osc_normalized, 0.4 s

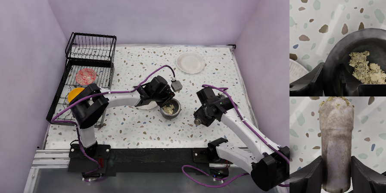R 163 -242 88, 34 -14 -93, -68 -72 -14, 35. L 266 -81 82, 36 -68 -64, -88 -47 1, 19. Camera -195 32 942, 49 1 -87, 4 -100 1

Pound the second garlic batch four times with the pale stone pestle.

[0.006, -0.074, -0.165, -0.348, -0.143, 0.110, 1.00, 0.000, 0.000, 0.000, 0.000, 0.000, 0.000, 1.00]
